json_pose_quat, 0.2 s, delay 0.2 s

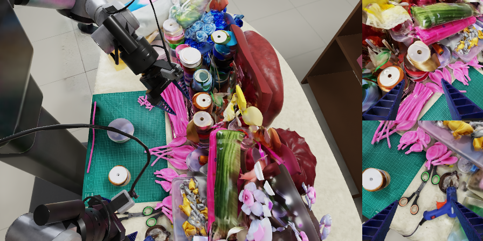R 267 -295 123, 34 24 -91, 58 -82 0, 100. L 451 12 211, 58 -51 -63, -66 -75 0, 69. Camera 435 -368 886, 2 44 -90, 100 -7 -2
{"right": {"position": [0.267, -0.295, 0.123], "rotation": [0.064, -0.931, -0.295, -0.204], "gripper": 0.100}, "left": {"position": [0.451, 0.012, 0.211], "rotation": [0.154, 0.845, -0.318, 0.402], "gripper": 0.069}}

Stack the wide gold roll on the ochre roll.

{"right": {"rotation": [0.065, -0.931, -0.296, -0.204]}, "left": {"position": [0.463, 0.005, 0.217], "rotation": [0.149, 0.847, -0.316, 0.401], "gripper": 0.068}}
